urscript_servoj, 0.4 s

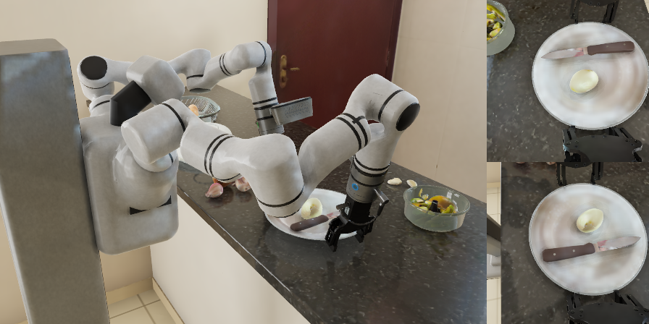R joints 17 50 -79 -78 -80 -103 104, 301 -376 31, 14 30 -94, 98 -15 9, 57. L joints -103 -105 107 60 106 93 -164, 320 -150 30, 9 -32 -94, -100 1 -10, 57. Camera -260 -919 523, 47 79 -40, 86 -51 0
servoj([0.2982, 0.8751, -1.3704, -1.3577, -1.3938, -1.7972, 1.8089]) # right
rq_move(21) # right
servoj([-1.7938, -1.8373, 1.8693, 1.0556, 1.8508, 1.6147, -2.8620]) # left
rq_move(22) # left

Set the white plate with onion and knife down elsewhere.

servoj([0.3266, 0.8621, -1.3610, -1.3355, -1.3640, -1.8208, 1.8110]) # right
rq_move(30) # right
servoj([-1.8177, -1.8246, 1.8457, 1.0422, 1.8364, 1.6157, -2.8569]) # left
rq_move(28) # left
